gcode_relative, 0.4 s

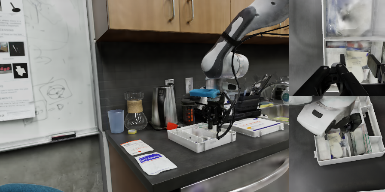R 490 63 58, -3 10 -99, 100 8 -3, 44. Camera -125 646 317, 92 -38 -12, -39 -92 -6

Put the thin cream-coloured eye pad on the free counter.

G91 G1 X0.2 Y0.7 Z-2.0 A0.0 B0.0 C0.0 S45.0
